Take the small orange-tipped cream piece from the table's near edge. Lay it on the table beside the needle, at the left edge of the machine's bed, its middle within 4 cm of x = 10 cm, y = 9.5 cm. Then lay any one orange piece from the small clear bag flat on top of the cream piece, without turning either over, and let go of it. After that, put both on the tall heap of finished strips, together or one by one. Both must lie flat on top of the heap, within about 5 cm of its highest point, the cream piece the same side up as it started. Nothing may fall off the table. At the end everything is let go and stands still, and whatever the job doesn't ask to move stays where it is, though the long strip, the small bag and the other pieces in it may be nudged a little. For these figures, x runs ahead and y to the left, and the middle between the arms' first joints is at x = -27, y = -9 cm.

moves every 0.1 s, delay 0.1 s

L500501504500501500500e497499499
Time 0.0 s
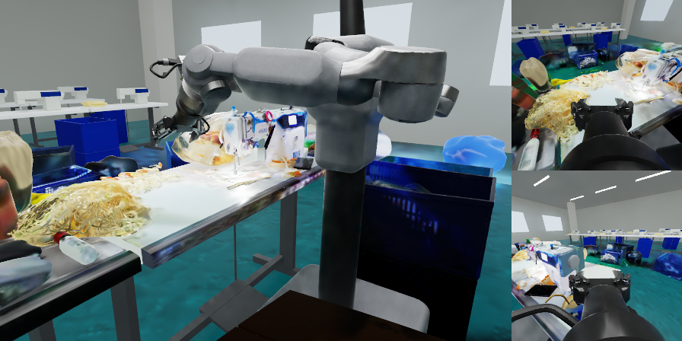C516 R591542673404526509510503599088e681526577 L446545468457561567584499554088e563506389

L501505515498505500500e487497497
L504511530497511501500e473493494
L509516544496517501500e461490494
L515522553494521501500e449487495
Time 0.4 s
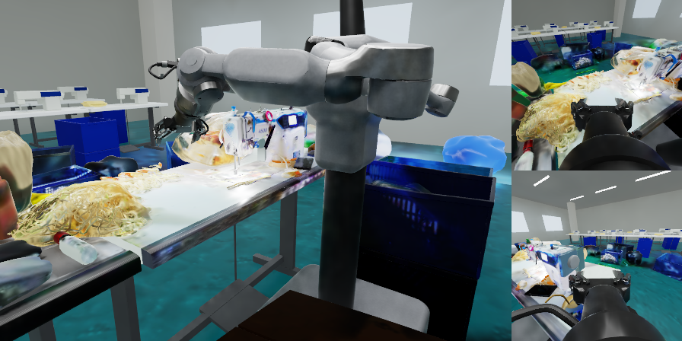C516 R591542673404526509510503599088e681526577 L447548479466563570591503542088e553504387

L523526561493524501500e440485498
L534531566493527501500e433484503
L544534566494530501500e428483510
L555536562494532500500e426483517
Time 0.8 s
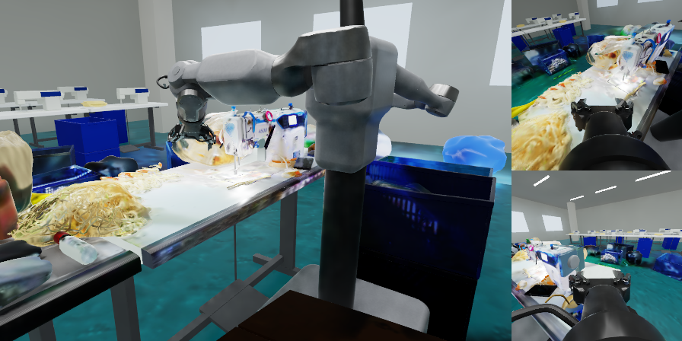C516 R591542673404526509510503599088e681526577 L458560506492569572600508504088e527498388

L563538555494533499500e426484525
L570537546495533499500e429486532
L572535535495531499500e435487536
L573532524496530498500e442489540
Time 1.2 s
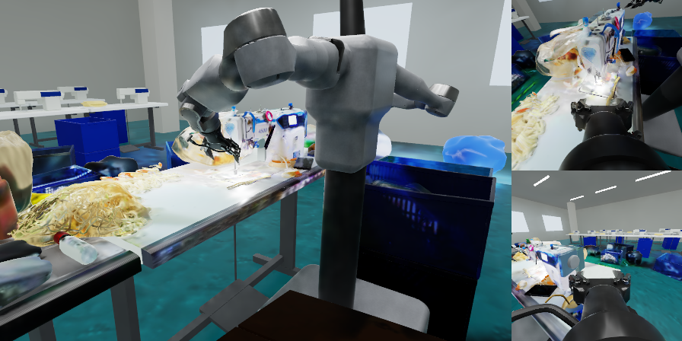C516 R591542673404526509510503599088e681526577 L484574526524574563591506458088e499492398

L569528515497527498500e450493541
L562524506497523498500e459493539
L550518501498520498500e468495534
L537512499498515498500e477498527
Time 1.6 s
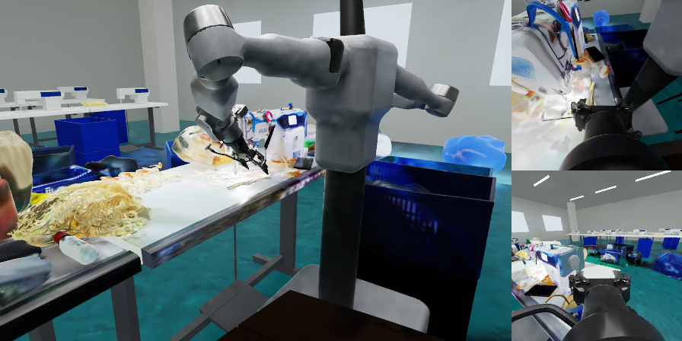C516 R591542673404526509510503599088e681526577 L509583532546575548571503429088e481489412

L522509497498508499500e487499516
L509504497499503500500e495499506
L503501499
hold
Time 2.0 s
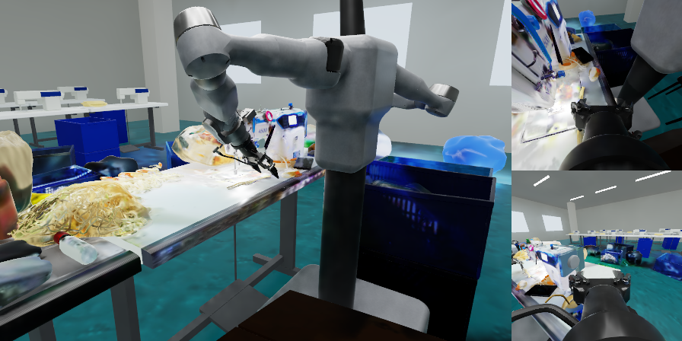C516 R591542673404526509510503599088e681526577 L515585531550575544566501425088e476488417

hold
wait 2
L506501508500500500493
L513502515500500500493
L521501521500500499489
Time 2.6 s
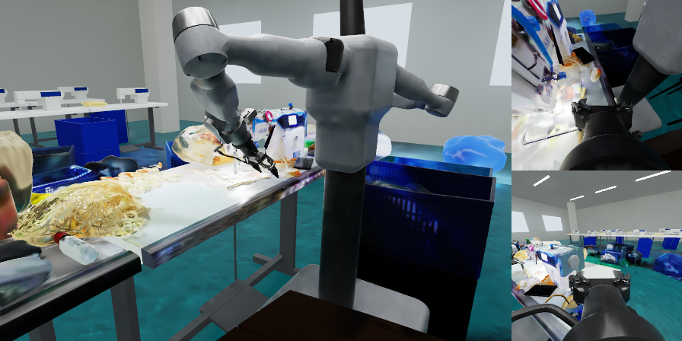C516 R591542673404526509510503599088e681526577 L516586535549575544566501425083e473488421

L524501525500499499492
L523501522500500499495
L522501520500500499493
L519502519500500500493
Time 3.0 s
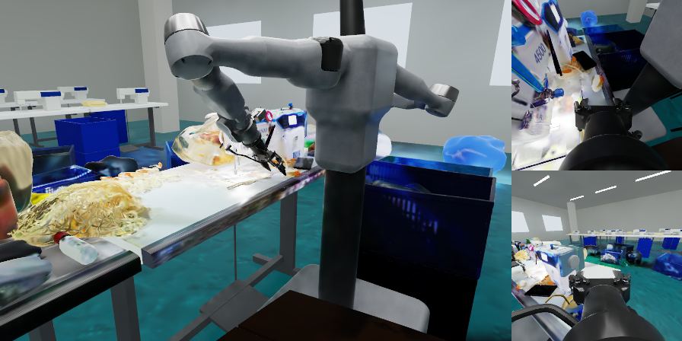C516 R591542673404526509510503599088e681526577 L524587545548575545567501426074e466489432

L517501516500500500495
L514500513
L511500511
L509500509
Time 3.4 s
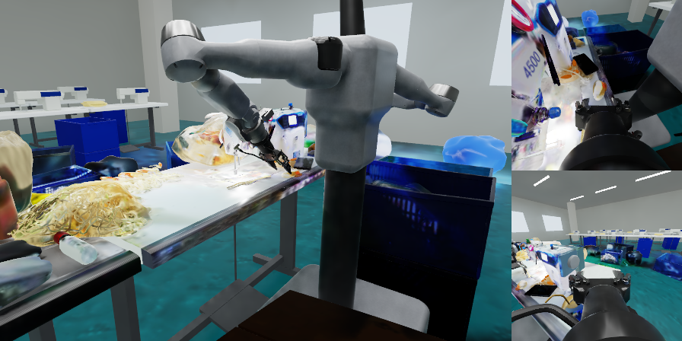C516 R591542673404526509510503599088e681526577 L530587551548575545567501426070e462491440

L507501507
L505501506
L504500505
L503500504
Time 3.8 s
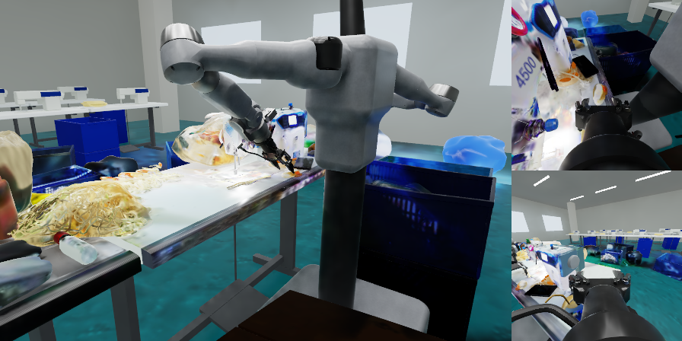C516 R591542673404526509510503599088e681526577 L532587553548575545567501426070e460492445

L503500504
L504500504e498496509
L504500505e497495510
L502501502
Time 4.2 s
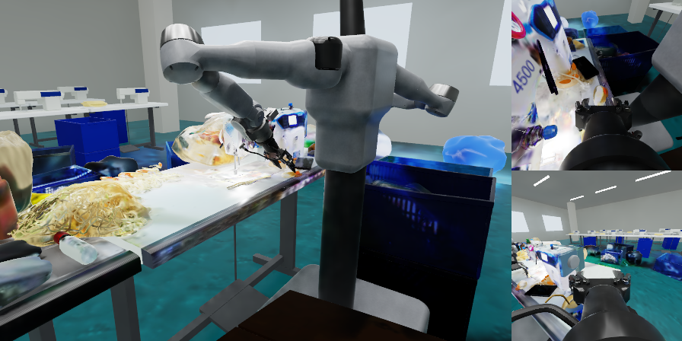C516 R591542673404526509510503599088e681526577 L533587555548575545567501426070e460491447

hold
hold
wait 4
L501501501
L503501502
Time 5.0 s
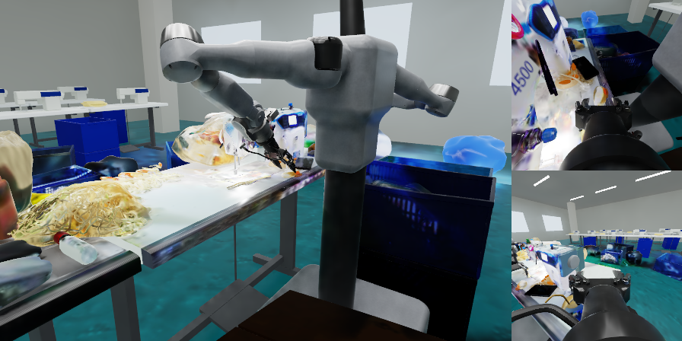C516 R591542673404526509510503599088e681526577 L533587555548575545567501426070e459491449

L504502502
L505502502
L505501503
L505501503
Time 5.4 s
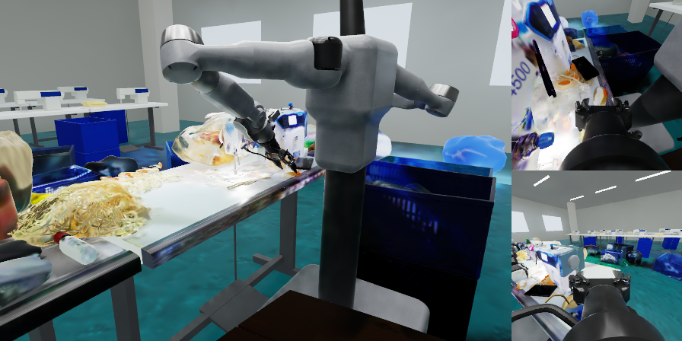C516 R591542673404526509510503599088e681526577 L535588556548575545567501426070e459491451

L505501503
L504502503e498496509
L504502503e498495509
L503502502
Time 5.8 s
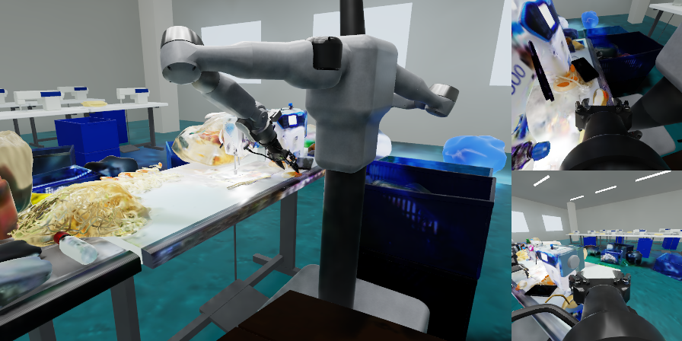C516 R591542673404526509510503599088e681526577 L536589558548575545567501426070e458492454

L504501502
L504502502
L504501502
L502502501
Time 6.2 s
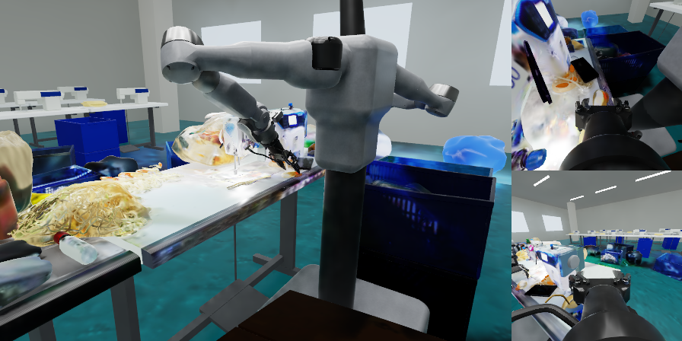C516 R591542673404526509510503599088e681526577 L538589558548575545567501426070e457491456

L501504501
L501505500e499497505
L501504499e499496505
L499504499
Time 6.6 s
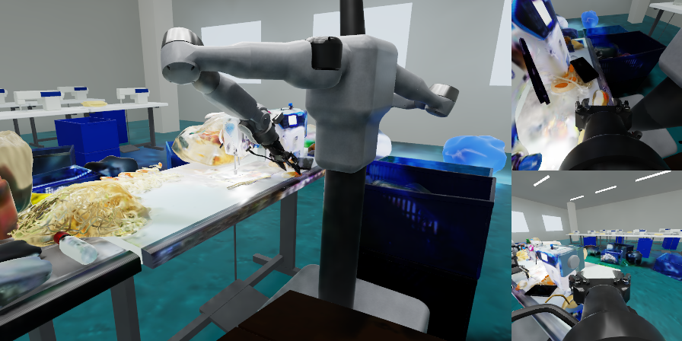C516 R591542673404526509510503599088e681526577 L538591559549575545567501426070e457492457

L499504500
L500505500
L501505499
L501505499
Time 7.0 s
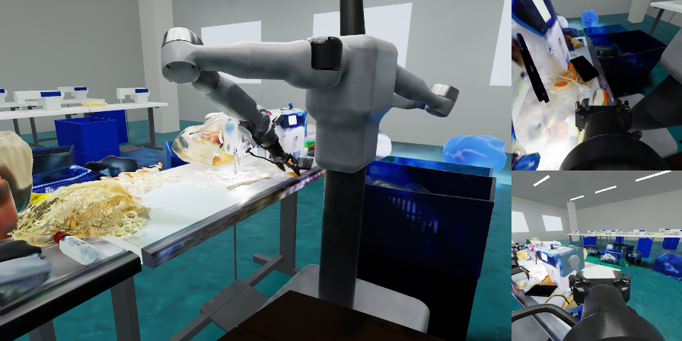C516 R591542673404526509510503599088e681526577 L538592559548575545568501426070e457492458

L501505500
L501506500
L500504499e499496505
L500500500
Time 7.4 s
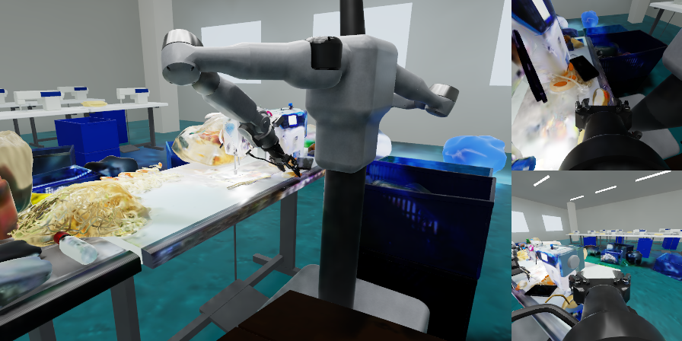C516 R591542673404526509510503599088e681526577 L538593560549574546567501426070e457492459

L500500500500500500500
hold
hold
hold
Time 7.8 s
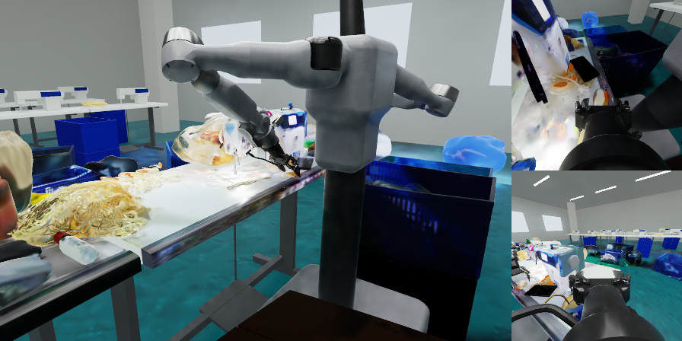C516 R591542673404526509510503599088e681526577 L538593560549574546567501426070e457491460

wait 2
L500499500
L500499500500500500460
L500499500500500500460
L500500499500500500460
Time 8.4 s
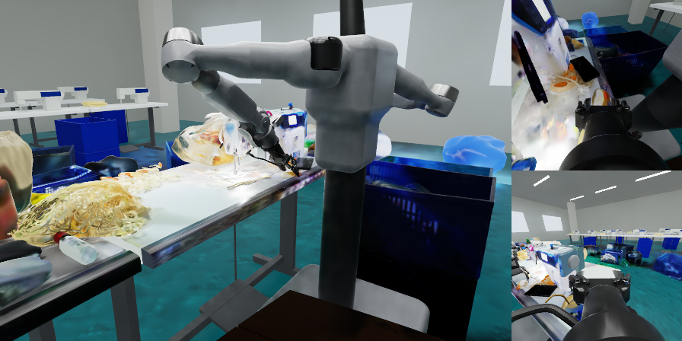C516 R591542673404526509510503599088e681526577 L539593560549574546567501426052e457491460

L499501500500500500460
L499501500500500500460
L499501500500500500460
L493492495
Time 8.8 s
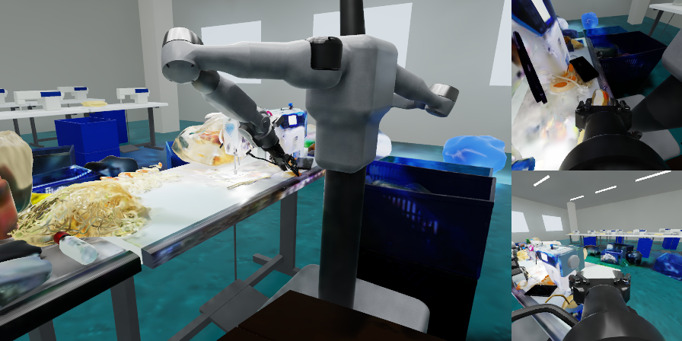C516 R591542673404526509510503599088e681526577 L539593560549574546567501426052e457490457

L487484489
L478473481501497500490
L472466474501495500490
L473470476501494500490
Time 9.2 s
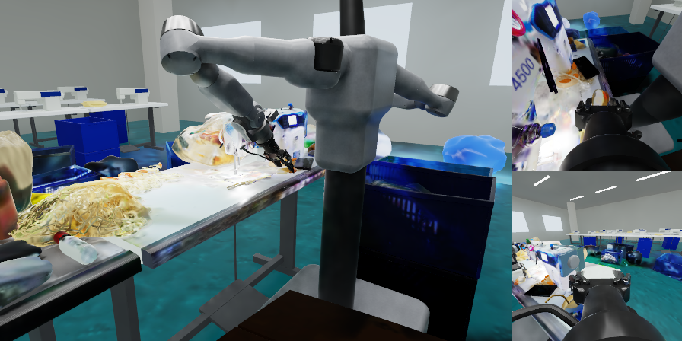C516 R591542673404526509510503599088e681526577 L530584551547574547570501429052e462486444

L477476480501494500490
L479480479500494500490
L477489479501494500490
L476497478501494500490
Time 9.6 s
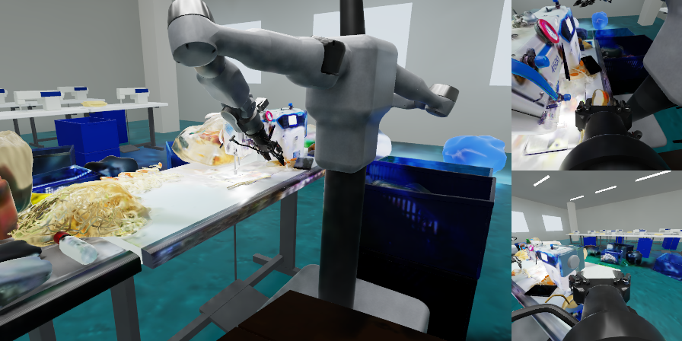C516 R591542673404526509510503599088e681526577 L520577542542575551576501435052e473484422

L477501477500493500490
L475503479501493500490
L475506479501494499490
L473508479501494500490
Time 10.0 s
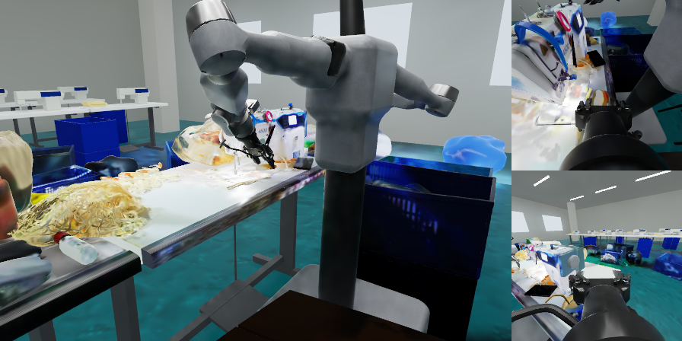C516 R591542673404526509510503599088e681526577 L510579531538575555582501442052e486488407

L484504488501496500490
L481503497500496500490
L472506500500495500490
L466507500501494500490
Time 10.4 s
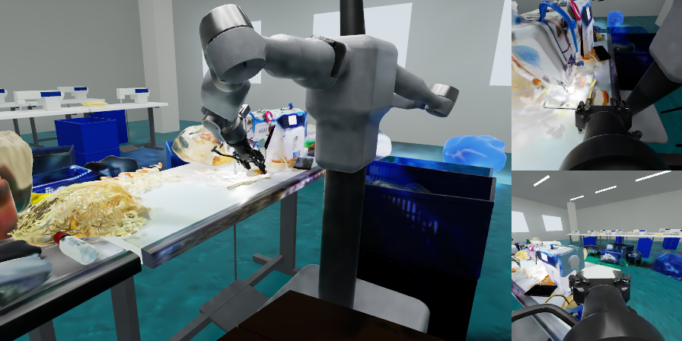C516 R591542673404526509510503599088e681526577 L500582527533575557586501449052e491490403

L466507503501494500490
L466509506500494500490
L466509507500494500490
L480506503500497499490
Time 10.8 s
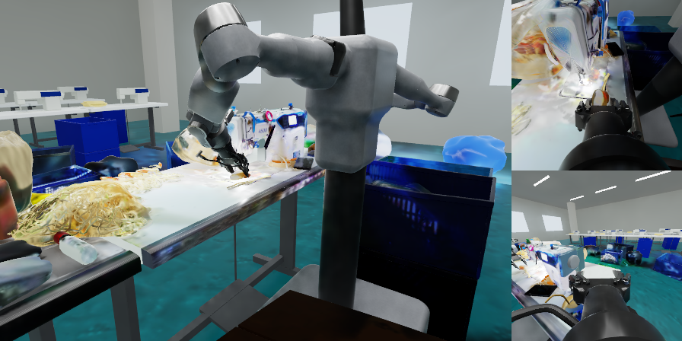C516 R591542673404526509510503599088e681526577 L486586529528574561590502456052e488489405

L481506503500497499490
L479506505500496499490
L477506504500496500490
L482504504500497500490
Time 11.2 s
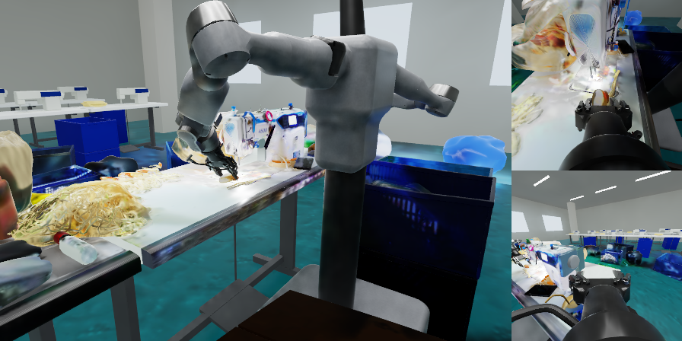C516 R591542673404526509510503599088e681526577 L477588530525575562592501461052e485488408

L485503504
L493501503
L495502502501499500490
L496502503
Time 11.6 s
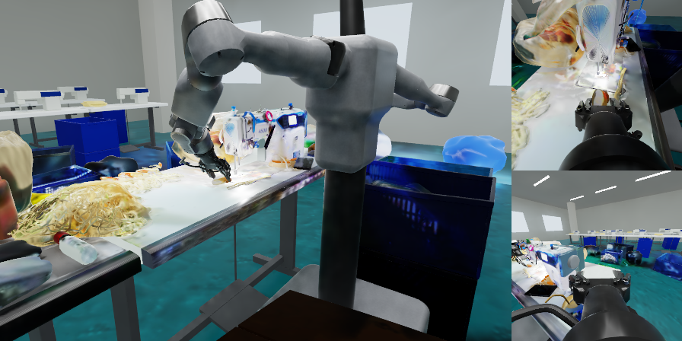C516 R591542673404526509510503599088e681526577 L473590530524575562593501463052e482487410

L495503503
L496503503500499500490
L497503502
L498502502
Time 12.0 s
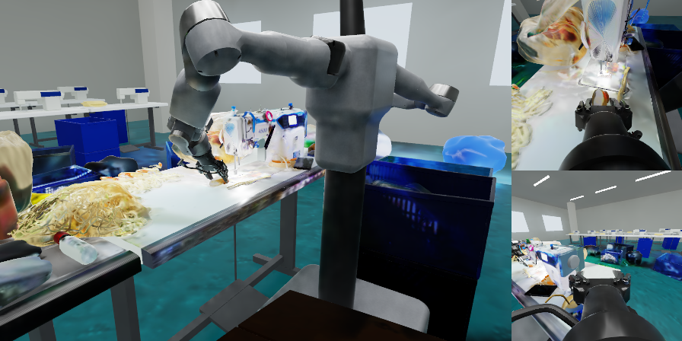C516 R591542673404526509510503599088e681526577 L470591531522575562594502465052e481487412

L499503502
L501504501
L502503501
L502501501501500499519
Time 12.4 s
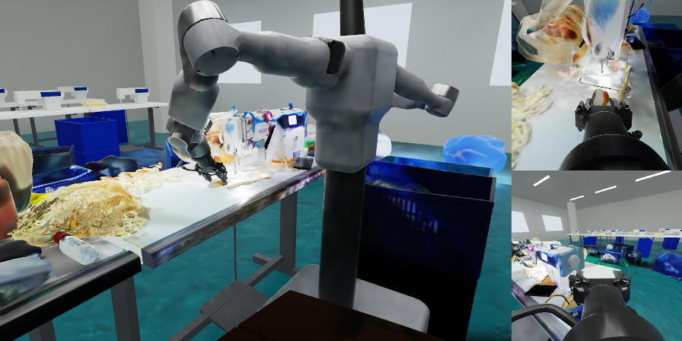C516 R591542673404526509510503599088e681526577 L470593531522575562594502465052e480487412

L502500501501500499519
L502500500500500500516
L502500500500500500505
L502499501
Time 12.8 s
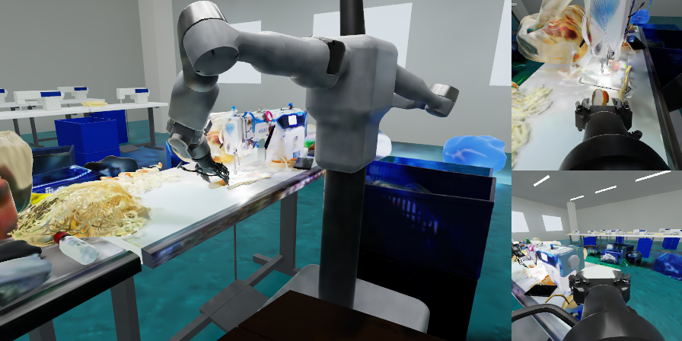C516 R591542673404526509510503599088e681526577 L470593531522575563594501465069e481487412

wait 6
L501489500
L503478500
L516466499498503502488
L531462497495506504488
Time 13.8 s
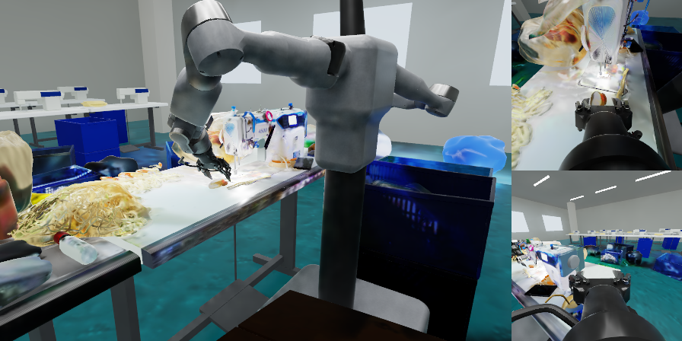C516 R591542673404526509510503599088e681526577 L473586529523577560593500464067e484487409

L543460498494509505483
L547462497493510505489
L548464497493510505485
L548465496493510506489
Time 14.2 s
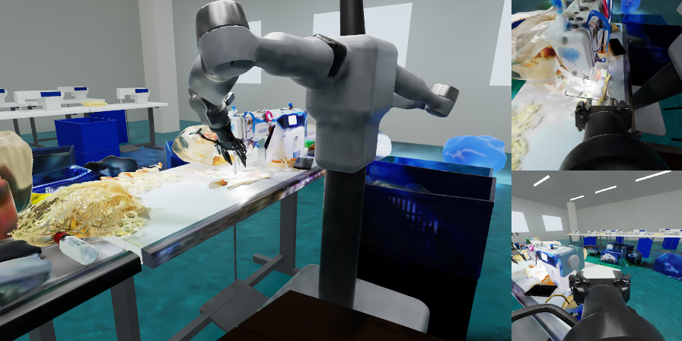C516 R591542673404526509510503599088e681526577 L492572527526584547588500453047e488487406

L543475501495508505492
L538484508497506503500
L530492507498505502500
L526502511499504502500
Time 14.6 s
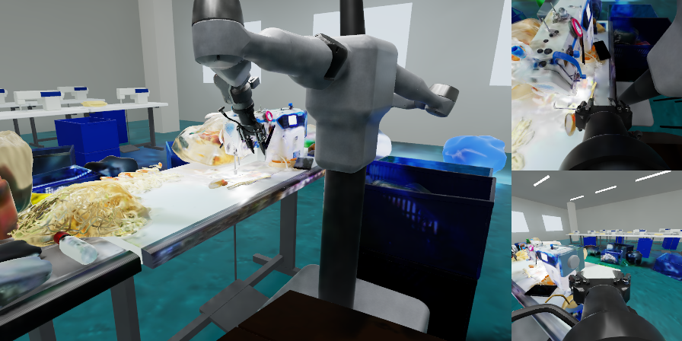C516 R591542673404526509510503599088e681526577 L508565530526588540584501445040e482481412

L526509517e474465540
L529513518498503500500e472463550
L518509509498503500500
L516509513499499500500
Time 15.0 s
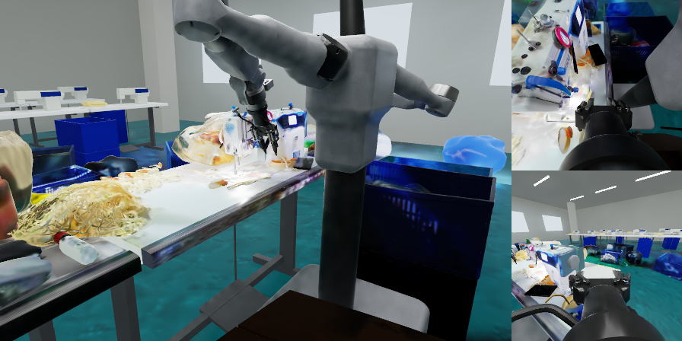C516 R591542673404526509510503599088e681526577 L517568537526589538582501443040e472470428

L520510522500496500500e481479551
L526512522499497500500e480476564
L515510512
L515509515499495500500
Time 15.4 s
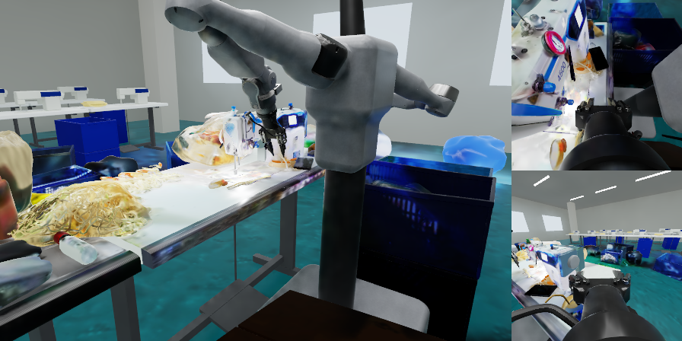C516 R591542673404526509510503599088e681526577 L524572545524589540585501447040e465463448

L516510525500489500500e491488560
L521511528500490500500e495486572
L512508515499495501500
L511506519500492500500
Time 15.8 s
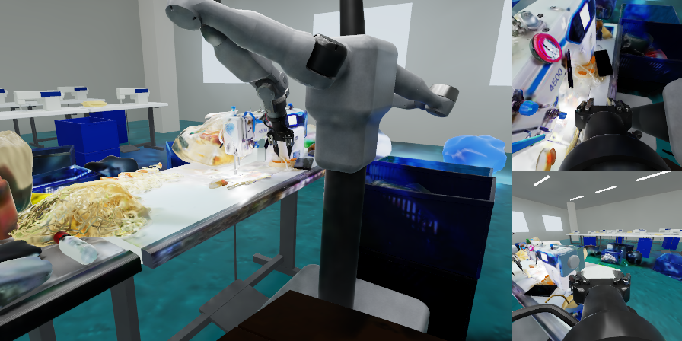C516 R591542673404526509510503599088e681526577 L530575555518589542592501460040e462460469

L511507529500485500500e502503558
L512506522500490500500e504501548
L509505522500489501500
L508505528500483500500
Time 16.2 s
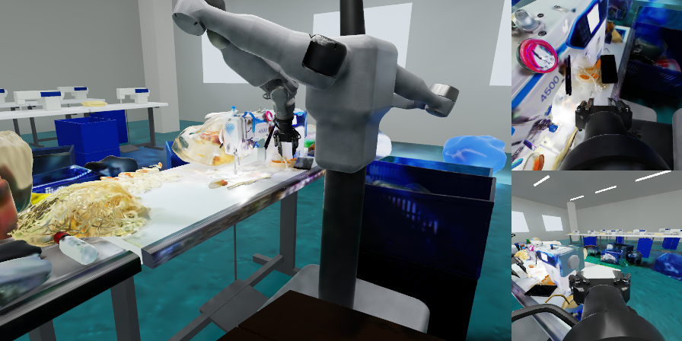C516 R591542673404526509510503599088e681526577 L532578565508589545598501480040e463463488

L512505532501483499500
L510505531500484499500
L507504520500490500500
L503503518501491500500e501524519
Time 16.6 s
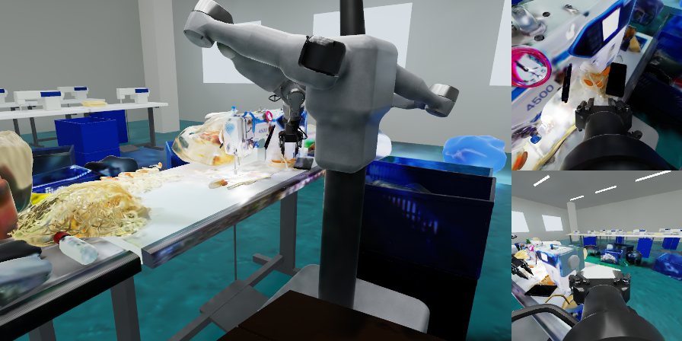C516 R591542673404526509510503599088e681526577 L535580576498589546600501501040e465469505

L501505516500490500500e500529516
L503505517500491499500
L502503514500492499500
L500502509500495500500e499519505
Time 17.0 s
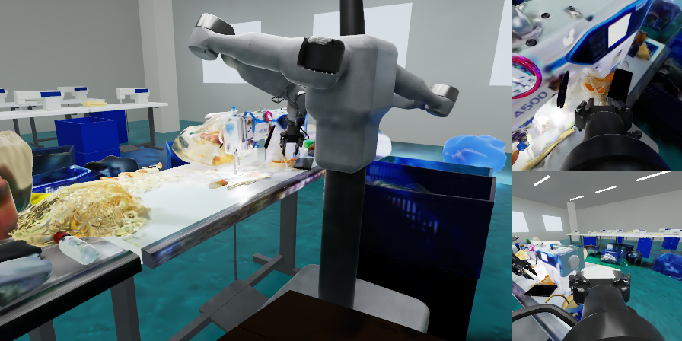C516 R591542673404526509510503599088e681526577 L535581582492589546599501515040e466477511

L500501508500497500500e497522502
L501502507500496499500
L500501508500496499500
L500502506500497500500
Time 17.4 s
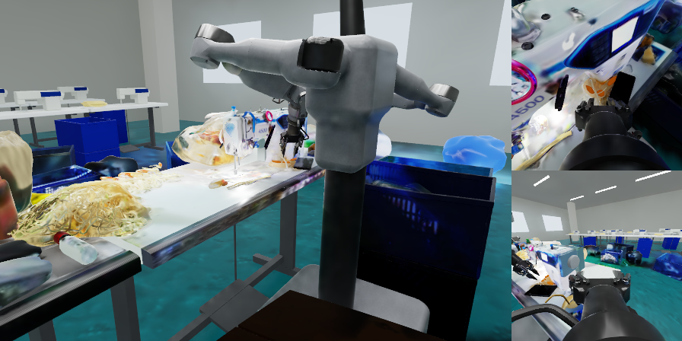C516 R591542673404526509510503599088e681526577 L535582584490589545598501520040e466483513

L499501506500497500500e500515503
L500502505500497500500e499517502
L500502506501497499500
L501501505500498500500
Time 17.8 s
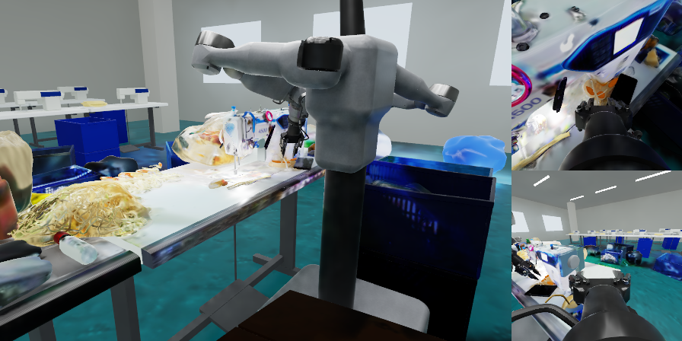C516 R591542673404526509510503599088e681526577 L534583586488589545597501524040e466487514

L500500503
hold
hold
hold
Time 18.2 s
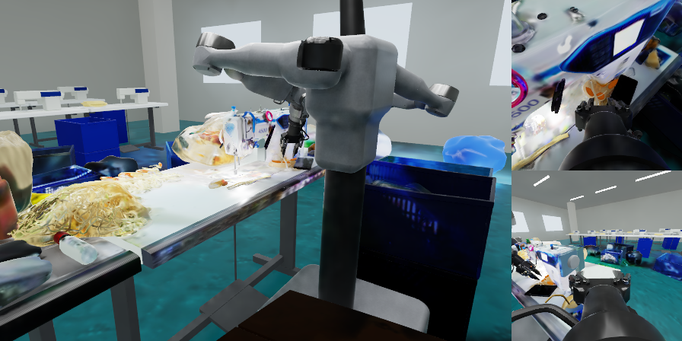C516 R591542673404526509510503599088e681526577 L534583587488589544597501525040e467487515

L500501502
L500502503
L500503504
L500504504
L499505504e499510499
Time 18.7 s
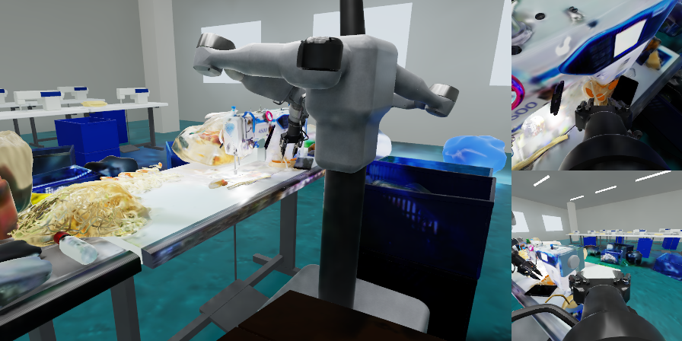C516 R591542673404526509510503599088e681526577 L534584588487589544597501525040e467488515

L499505503e499511498
L499504504
L499502504
L500503502
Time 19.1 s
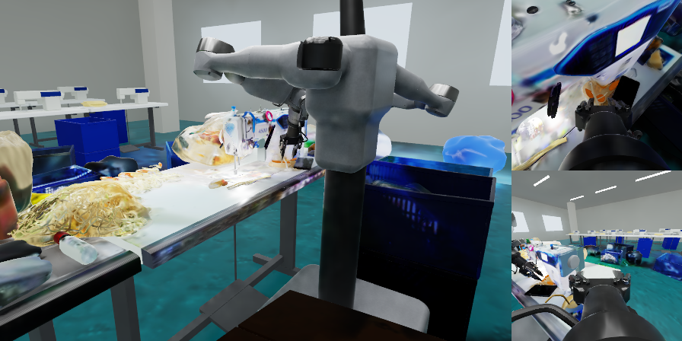C516 R591542673404526509510503599088e681526577 L533585589487589544597501525040e467491515

L501504501
L501506500
L501505500
L500505500
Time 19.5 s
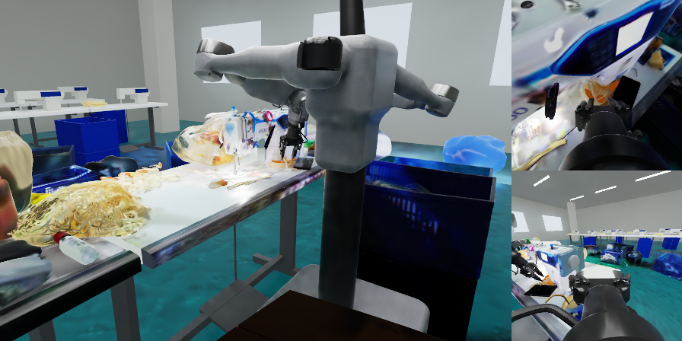C516 R591542673404526509510503599088e681526577 L534587590487589544597501525040e467492516

L500505500
L500506500
L501505500
L501505500
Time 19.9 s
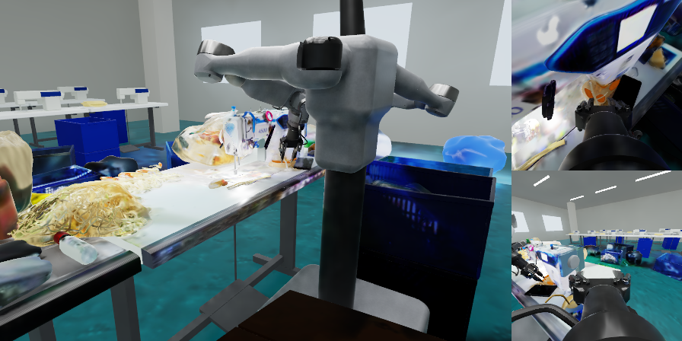C516 R591542673404526509510503599088e681526577 L534588590487589545597501525040e467493516

L500500500
L500500500
hold
hold
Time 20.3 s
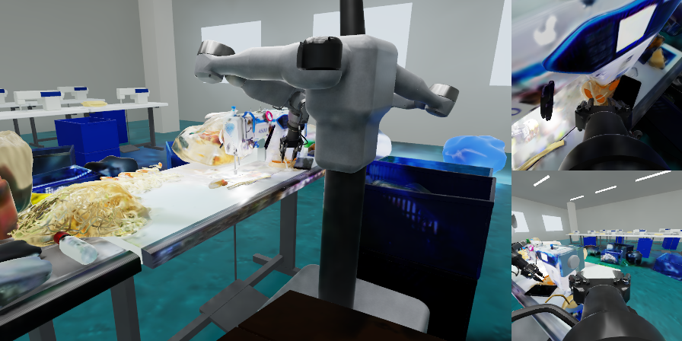C516 R591542673404526509510503599088e681526577 L534588590488589544597501525040e467493516

hold
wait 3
L500500500501500500460
L500500500501500500460
L500500499500500500469
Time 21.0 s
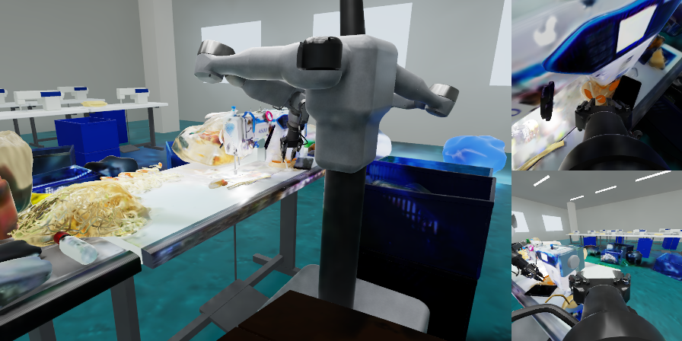C516 R591542673404526509510503599088e681526577 L534588590487589545597501525031e467492516

L500500500500500500470
L500500500500500500470
L501491494
L502482488
L502478482501506500490
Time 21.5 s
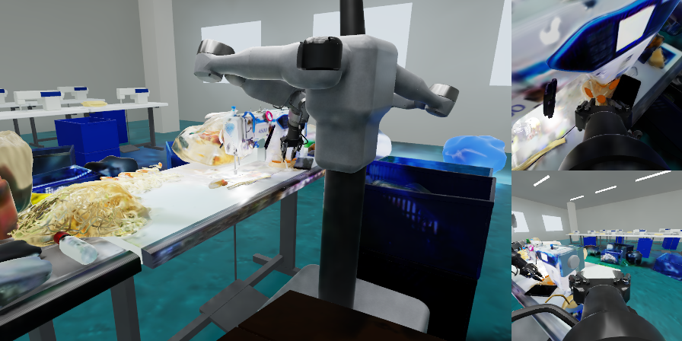C516 R591542673404526509510503599088e681526577 L534585587487589544597501525030e466491513

L501480477501511500490
L498488475501515500490
L497494475501518500490
L494499473500518501490
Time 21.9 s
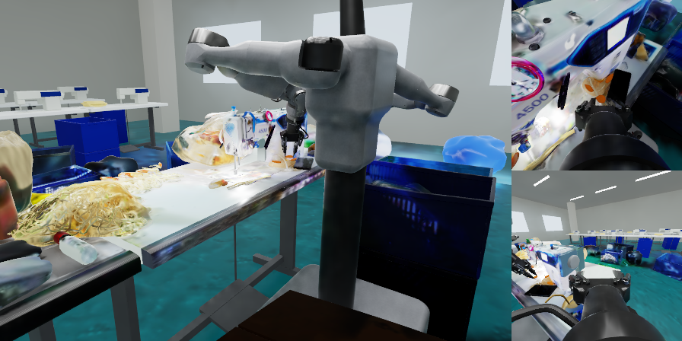C516 R591542673404526509510503599088e681526577 L535580578498588547600500503030e461484501

L494498474500518501490e488490456
L495498474500518500490e491486456
L494499474500517500490
L492499473499517501490
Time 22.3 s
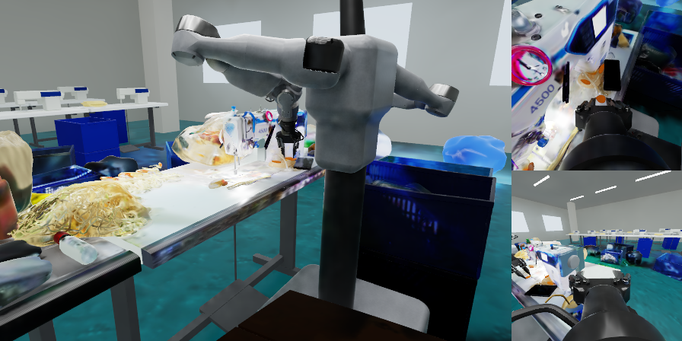C516 R591542673404526509510503599088e681526577 L534579568511588546597501476030e458478483

L492499472499517501490e502471462
L485501472500514501490e505467460
L478503470500511501490
L479504472500508501490
